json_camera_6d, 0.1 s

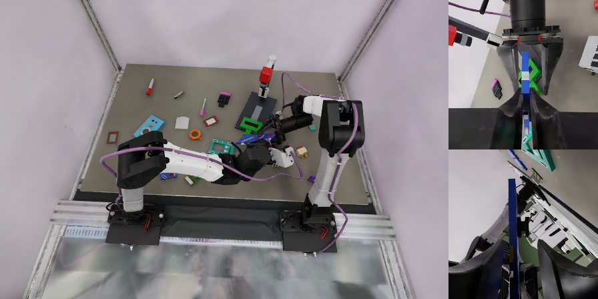R 137 -46 895, -91 30 28, 39 85 35, 41. L 141 -28 831, 58 -52 63, 36 86 37, 8. Camera 869, 2 -49 -87
{"right": {"position": [0.137, -0.046, 0.895], "rotation": [0.137, -0.424, 0.895, 0.389, 0.854, 0.345], "gripper": 0.041}, "left": {"position": [0.141, -0.028, 0.831], "rotation": [0.732, -0.009, -0.682, 0.358, 0.856, 0.373], "gripper": 0.008}}

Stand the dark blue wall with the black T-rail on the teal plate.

{"right": {"position": [0.136, -0.051, 0.889], "rotation": [0.140, -0.447, 0.884, 0.378, 0.849, 0.369], "gripper": 0.040}, "left": {"position": [0.141, -0.029, 0.831], "rotation": [0.731, -0.009, -0.682, 0.358, 0.856, 0.373], "gripper": 0.000}}
